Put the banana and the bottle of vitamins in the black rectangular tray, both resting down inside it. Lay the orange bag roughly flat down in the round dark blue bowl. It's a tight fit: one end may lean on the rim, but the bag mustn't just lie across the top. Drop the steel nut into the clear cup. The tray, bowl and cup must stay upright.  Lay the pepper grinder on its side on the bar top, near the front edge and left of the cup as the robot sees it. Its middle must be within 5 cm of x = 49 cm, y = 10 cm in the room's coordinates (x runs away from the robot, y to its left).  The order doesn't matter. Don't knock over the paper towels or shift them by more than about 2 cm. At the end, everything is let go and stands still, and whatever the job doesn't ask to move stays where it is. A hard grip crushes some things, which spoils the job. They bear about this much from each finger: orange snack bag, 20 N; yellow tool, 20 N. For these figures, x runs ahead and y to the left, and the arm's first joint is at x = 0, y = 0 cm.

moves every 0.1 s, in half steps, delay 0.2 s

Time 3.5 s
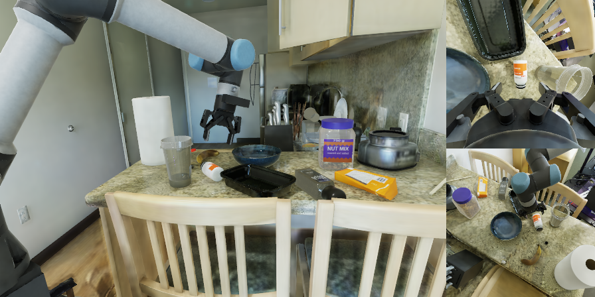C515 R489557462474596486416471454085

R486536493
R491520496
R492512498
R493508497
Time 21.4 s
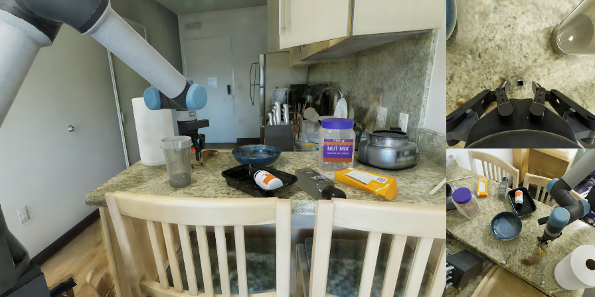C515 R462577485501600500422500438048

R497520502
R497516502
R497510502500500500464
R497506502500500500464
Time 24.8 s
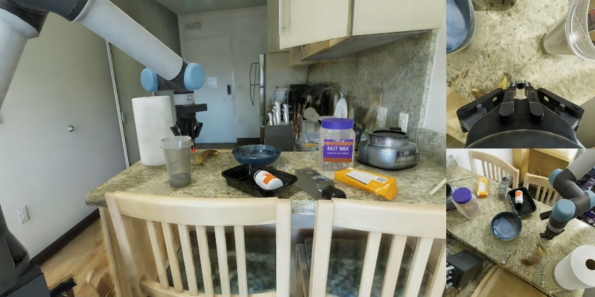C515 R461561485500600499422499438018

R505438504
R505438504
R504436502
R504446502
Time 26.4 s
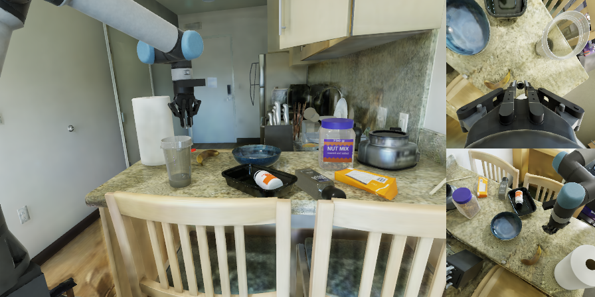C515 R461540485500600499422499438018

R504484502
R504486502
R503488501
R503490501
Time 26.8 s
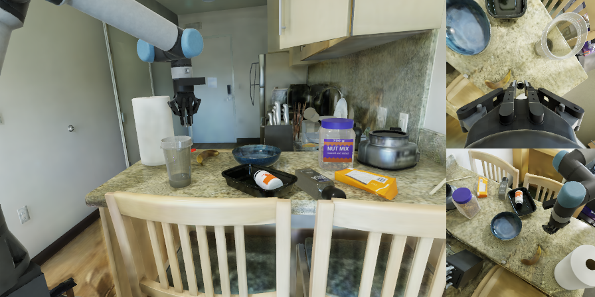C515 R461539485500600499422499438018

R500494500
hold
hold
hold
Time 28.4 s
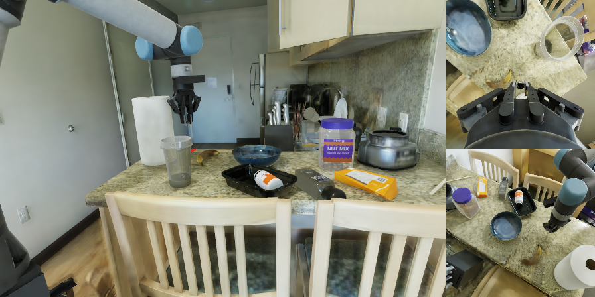C515 R462537483500600500422500438018

R466494280
R465500316
R471504373
R480504425
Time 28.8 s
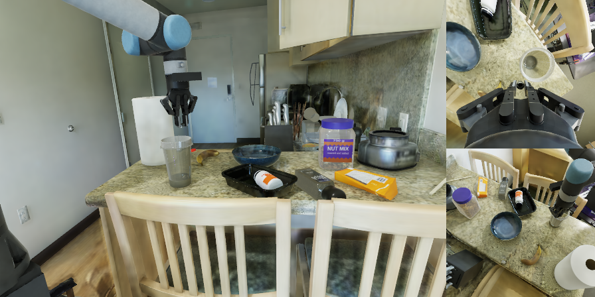C515 R460535459500600500422500438018

R489502460
R494500480
R497500492
hold
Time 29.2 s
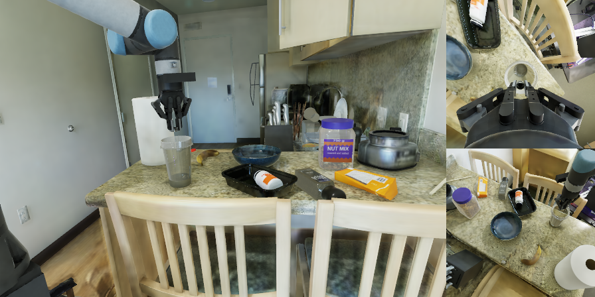C515 R457536447500600500422500438018

hold
hold
hold
hold
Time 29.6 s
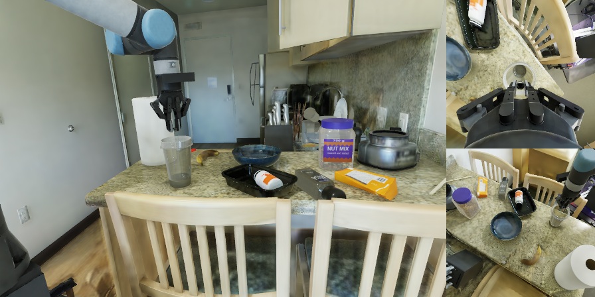C515 R457536446501600500422500438018

R501500502500500500536
R501500502500500500536
R501498502500500500536
R501498502500500500536
R501498502500500500526
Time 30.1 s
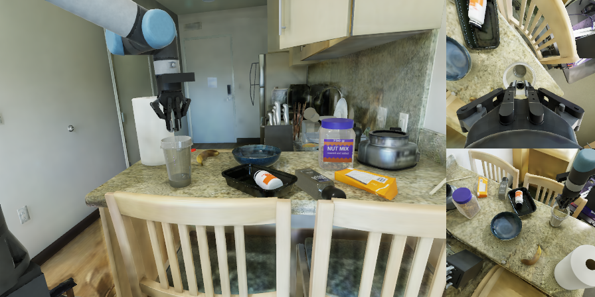C515 R457536446501600500422500438023

R500500500500500500512
hold
hold
hold
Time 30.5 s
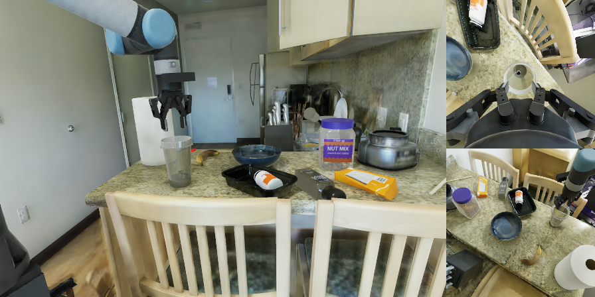C515 R457536447501600500422500438054

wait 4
R498488501
R500476500
R500464500
R500454500
R501450502
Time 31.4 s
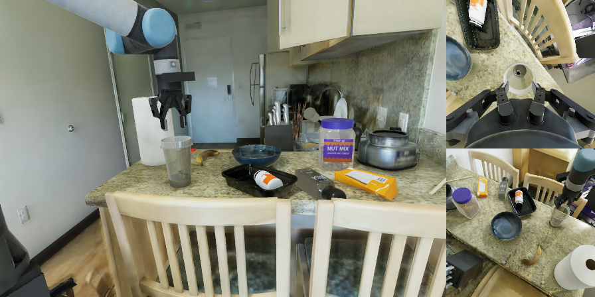C515 R457535446500600500422500438054

R501458502
R501470502
R501480502
R501486502
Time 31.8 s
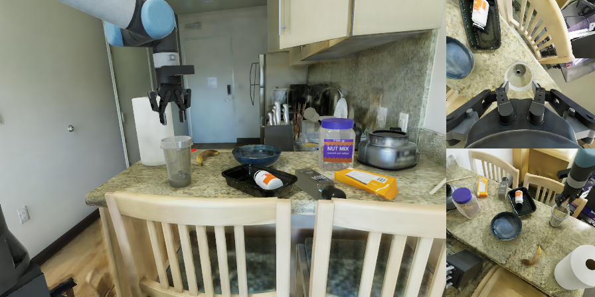C515 R457530446500600500422500438054

R501490502
R501492502
R501494502
R500496500
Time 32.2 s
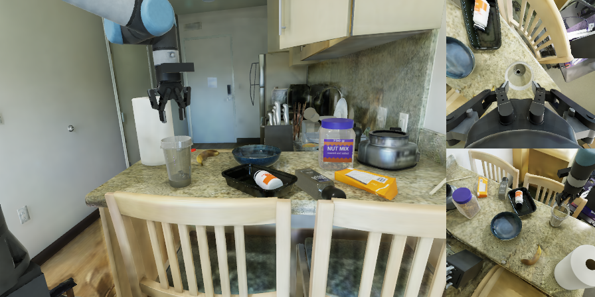C515 R457529446500600500422500438054

R500498500
hold
hold
hold
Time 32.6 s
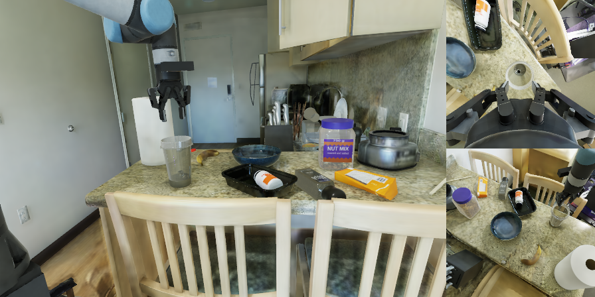C515 R457528447501600500422501438054

hold
R502502503
R510504515498506501500
R518510536498516501500
R532516561498526501500
R540526586500538500500
R549538611500548500500
R555550631500556500500
R558564650500564500500
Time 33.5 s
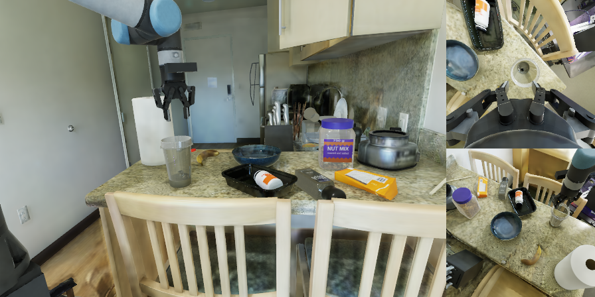C515 R460529453500600500416500446054

R557580663500570500500
R553594672500574500500
R548608678500576500500
R539620679500576500500
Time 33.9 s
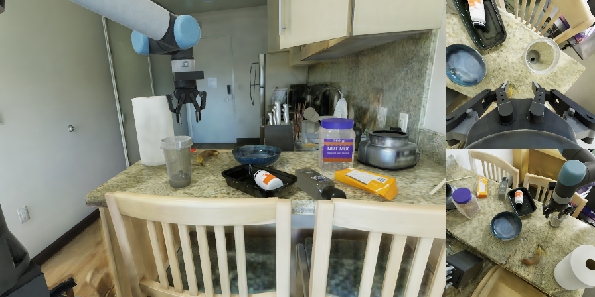C515 R467536470500600500405500469054

R528628674500576500500
R518632666500572500500
R510632653498568501500
R503626635498562501500
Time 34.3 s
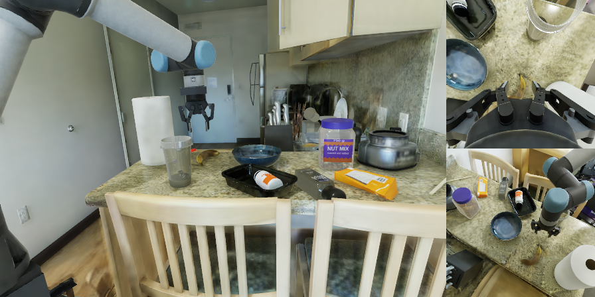C515 R472549491501600500400501500054

R499616614498554501500
R496598590500544500500
R494576565500532500500
R496552543500520500500
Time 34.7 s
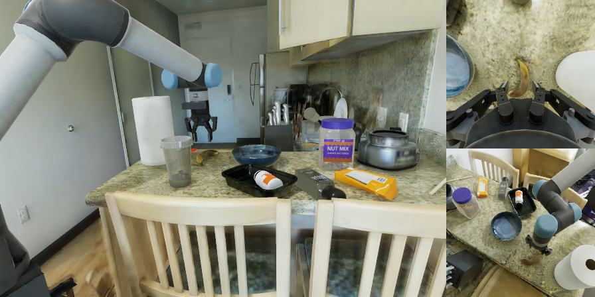C515 R473564510500600500404500529054

R498532523500512500500
R499520513
R499514506
R499510503
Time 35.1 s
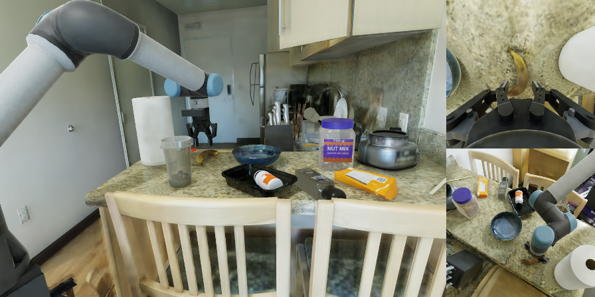C515 R472569514500600500407500537054

R500508500
R500508500
R500506500
hold
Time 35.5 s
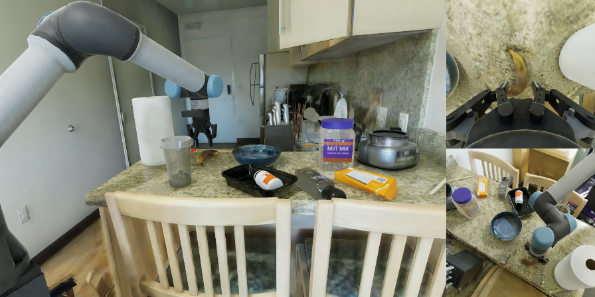C515 R472570515500600500407500538054

hold
hold
hold
hold
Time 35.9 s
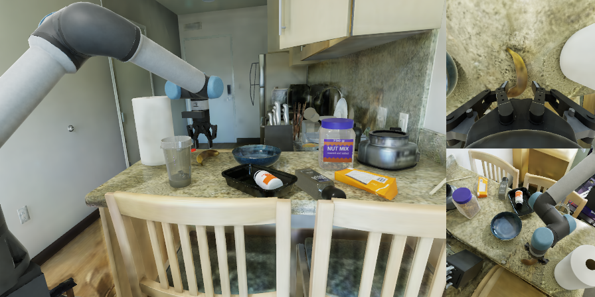C515 R472571515500600500407500538054

R494500499500508500500
R488504500500518500500
R488516500500518500500
R490528499500514500500
R493538497500508500500
R495546496
R495550496
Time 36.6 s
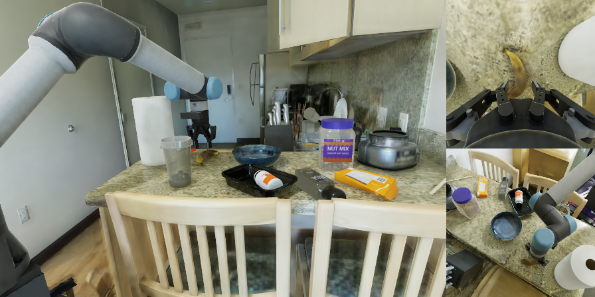C515 R471572515500600500410500544054

R498542497
R498534497
R498530497
R497524495
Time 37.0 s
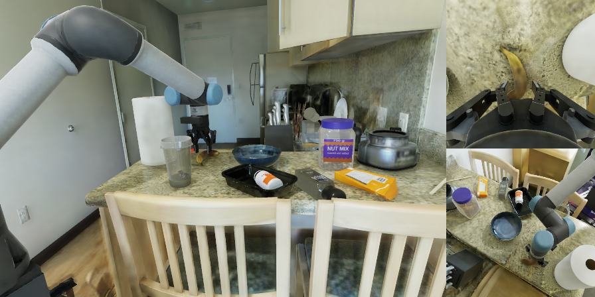C515 R471577515501600500410500544054

R497520495
R497514495498502501476
R497510495498502501476
R497508495498500501476
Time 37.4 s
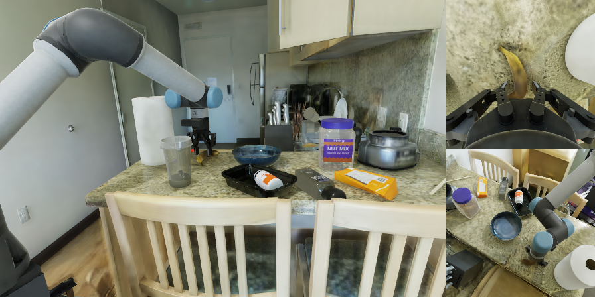C515 R471579516501600500410500545054

R497508495498500501477
R497506495498500501490
R498506497
R498504497
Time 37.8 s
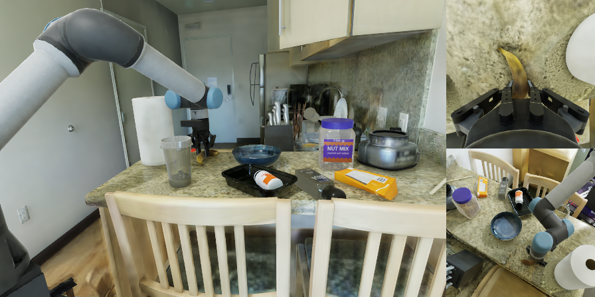C515 R471580515501600500411500545030

hold
hold
hold
hold
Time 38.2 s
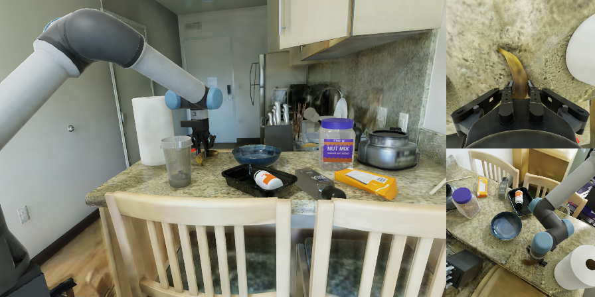C515 R471580515500600500411500545030

hold
R501488502
R501476502
R501464502
R501452502
R503442505
R504436507
R504432507
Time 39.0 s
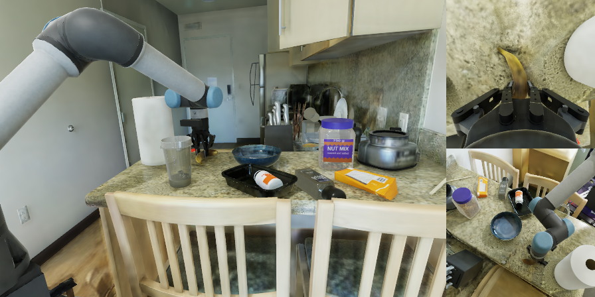C515 R470579514499600498411500545030

R505430508
R505438508
R505450508
R505462508
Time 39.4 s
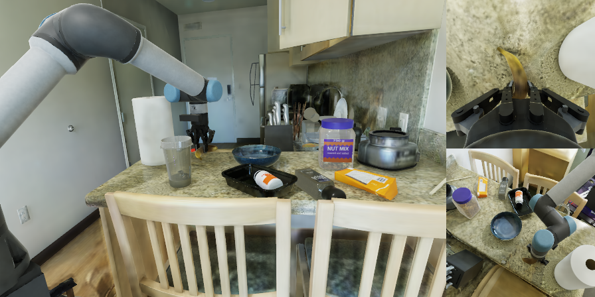C515 R470574514499600498411500545030

R505470508
R505474508
R505478508
R503484505
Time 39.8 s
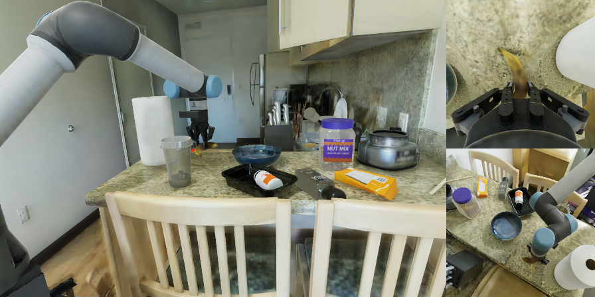C515 R470571514499600498411500545030

R502492503
hold
hold
R500504500
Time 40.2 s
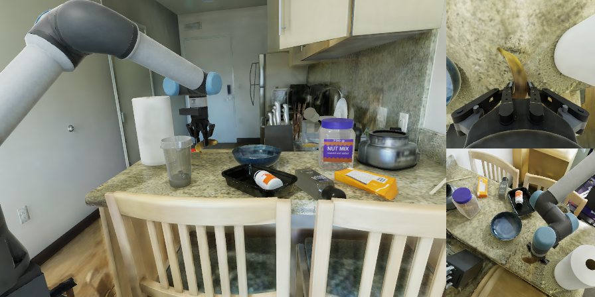C515 R471568515500600500411500545030

R499504498
R499504498
R499504498
R499504498
R499504498
R499504498
R499504498
R505502492
R518498479500494500500
R539490456500488500500
R564480429500482500500
R586470397500474500500
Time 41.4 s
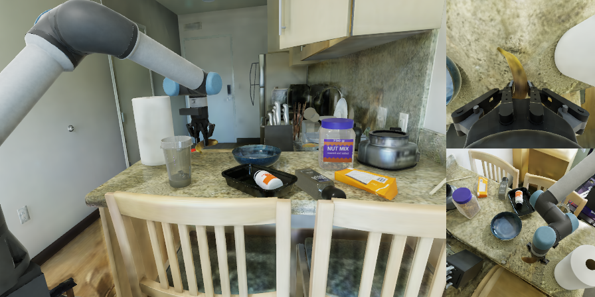C515 R471568514500600500410500544030

R606460368500468500500
R617454342500462500500
R623450317500458500500
R621450299500454500500
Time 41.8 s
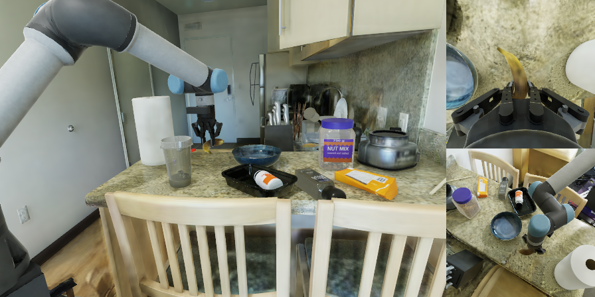C515 R480565504500600499406500535030

R615450286500450500500
R604452280500450500500
R591456278500450500500
R575460283502452499500
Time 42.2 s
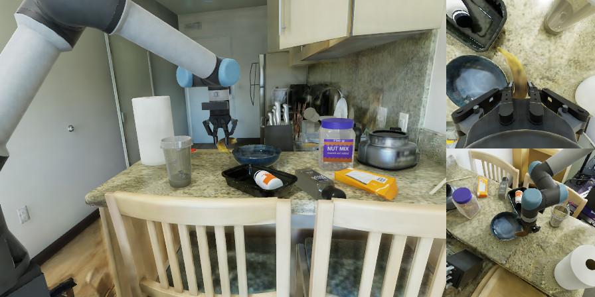C515 R494560481500600499401500517030

R559464296502454499500
R545470314502458499500
R533474339500464500500
R523480369500470500500
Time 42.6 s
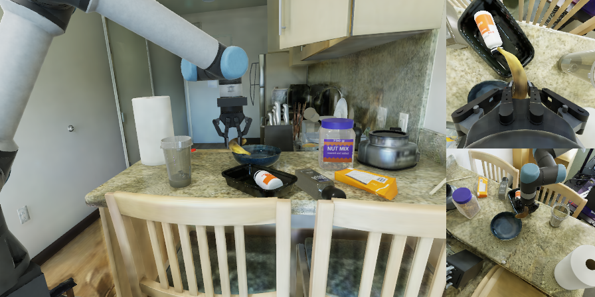C515 R504555455500600499400500496030

R515486405500478500500
R510490437500486500500
R507492462500492500500
R503494479
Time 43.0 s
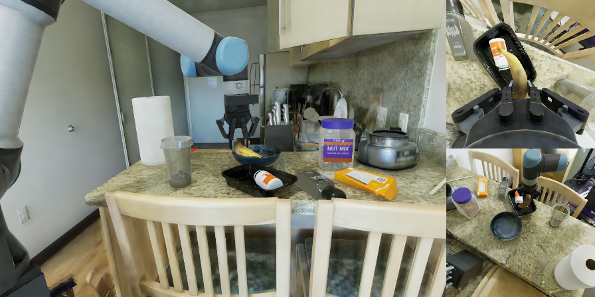C515 R507553439500600499401500483030

R502496489
R503496493
R501498494
R502498496
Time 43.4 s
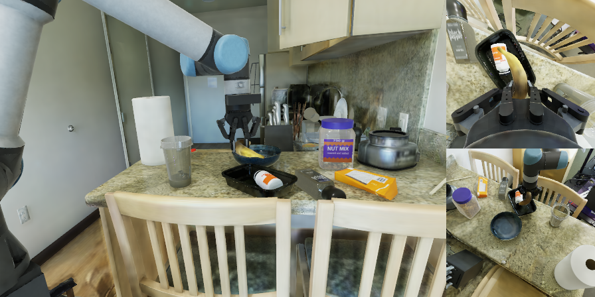C515 R508552436500600499402500480030

hold
hold
hold
hold
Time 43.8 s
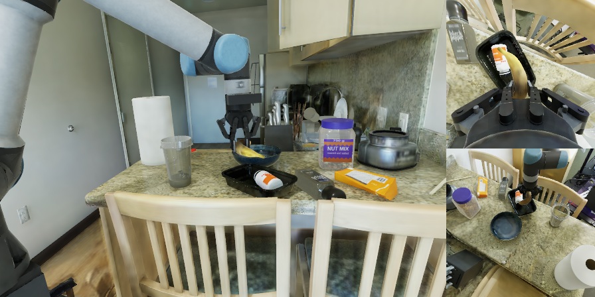C515 R508552435500600499402500480030

hold
R499512503500504500500
R499524503
R499536506500508500500
R499546506500508500500
R499540506500508500500
R497544507500508500500
R497546507500508500500
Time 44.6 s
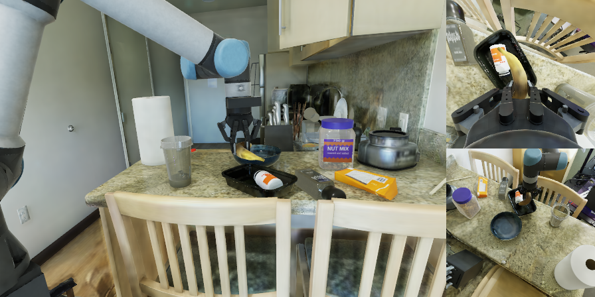C515 R508555435500600500401500483030

R497550507501508502500
R497552507501508502500
R497544507501506502500
R497546507
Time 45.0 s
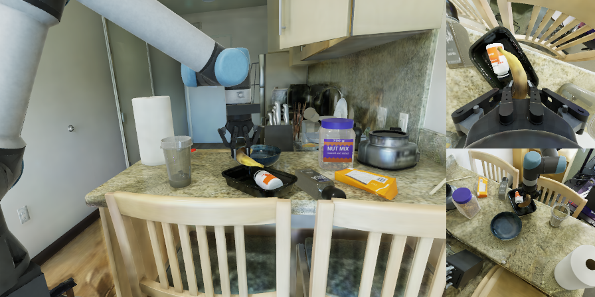C515 R508560436501600500401500487030

R496548505
R496550505
R496554505
R496556505
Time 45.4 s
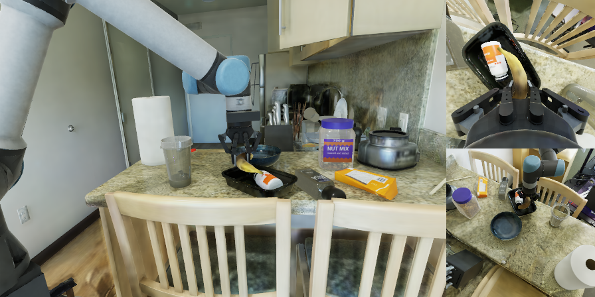C515 R508564436500600500401500489030

R498556504
R498556504
R498556504
R497550502
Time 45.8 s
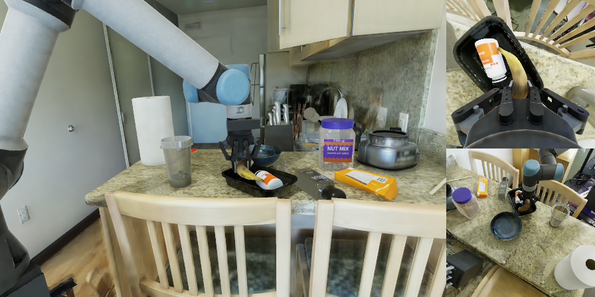C515 R508571436500600500401500489030

R495542503
R495532503
R495524503
R498518504500500500508
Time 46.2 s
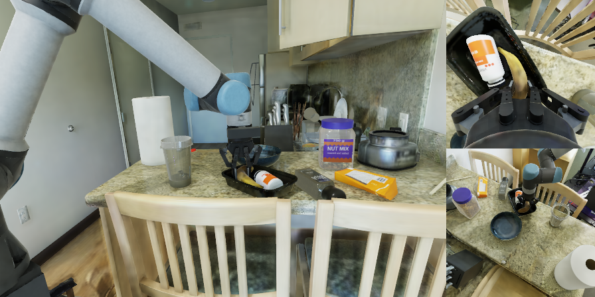C515 R508575436500600500401500489030

R498512504500500500508
R498510504500500500508
R498508504498500501508
R495508503
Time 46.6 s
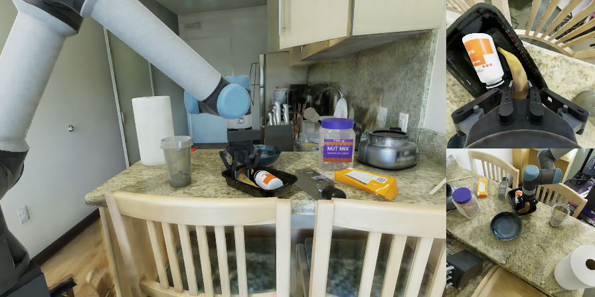C515 R508577436500600500401500489034

R497508502
R497504502
hold
hold
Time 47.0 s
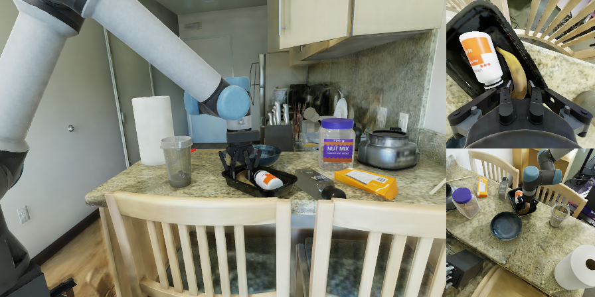C515 R508578436500600500401500489038

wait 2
R503486501
R503474501
R503462501
R503452501
R503448501
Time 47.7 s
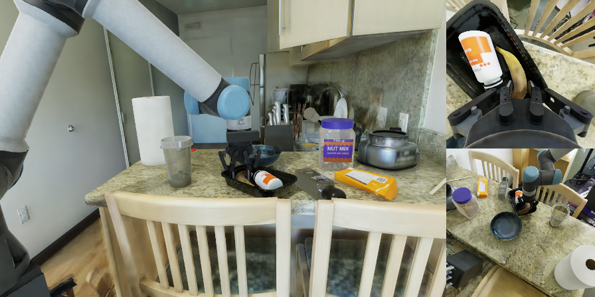C515 R508577436499600499401499489038

R502446499
R502454499
R502454499
R502452499
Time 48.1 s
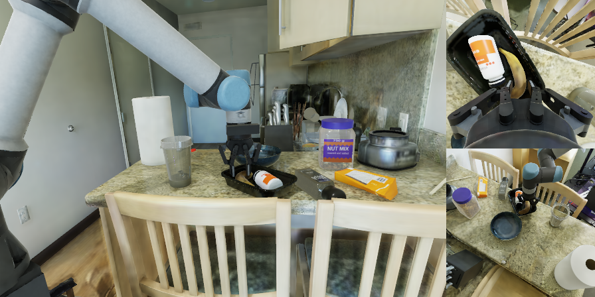C515 R508572437499600499401499489038

R503450501
R503446501
R503444501
R503444501
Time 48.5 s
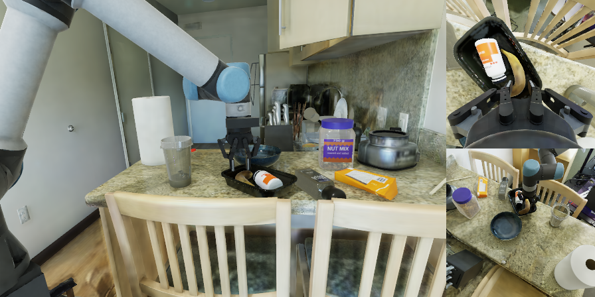C515 R508568436499600499401499489038

R502452499
R502464499502500499530
R502476499502500499530
R502484499502500499530
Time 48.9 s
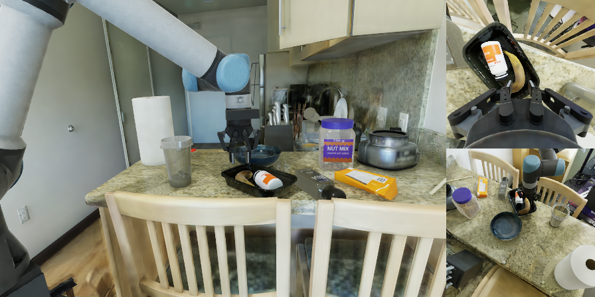C515 R508562437499600499401499489038

R502490499502500499529
R502492499502500499516
R502492499
R502496499
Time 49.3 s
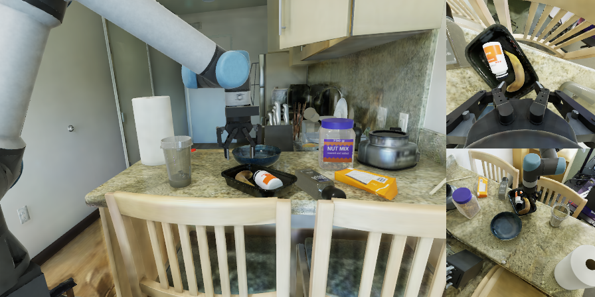C515 R508560437499600499401499489067

hold
hold
hold
hold
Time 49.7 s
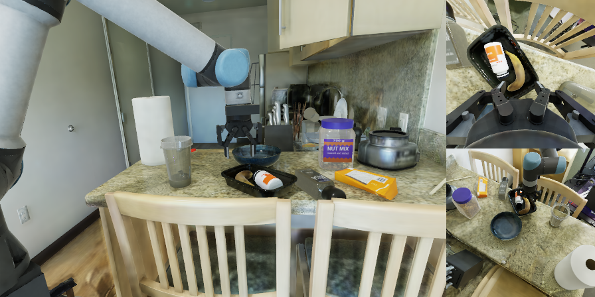C515 R508559437500600500401500489068

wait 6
R523502495
R587506480500496500500
R671512452500492500500
R751520418500490500500
R719518427500490500500
R742526400500490500500
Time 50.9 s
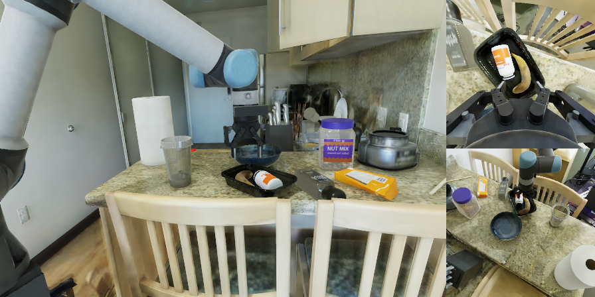C515 R517560434500600500401500488068

R732530387500490500500
R678524408499492498500
R644522417499494498500
R592514444
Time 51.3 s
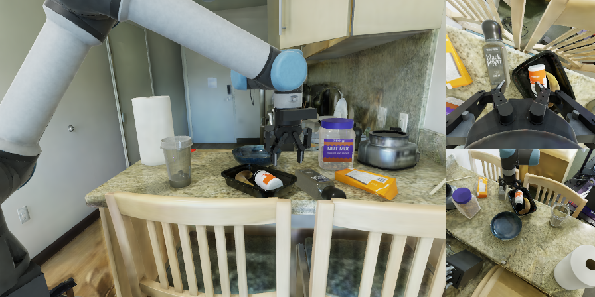C515 R545563423499600500401499483068

R556508464
R532502480
R518500491
R510498496
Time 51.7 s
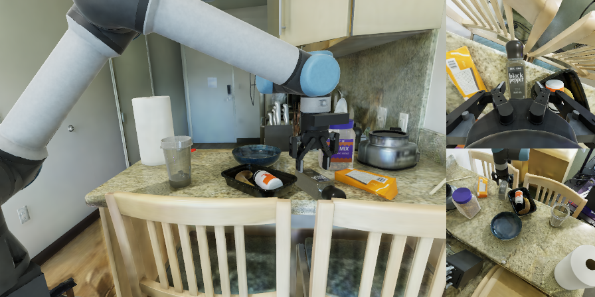C515 R558566416500600500402500481068

hold
hold
R495498503
R495500503
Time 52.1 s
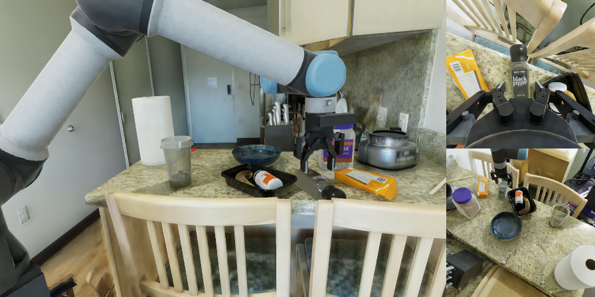C515 R560566414500600499402500481068

R495500503
R495500503
R495500503
R497498502
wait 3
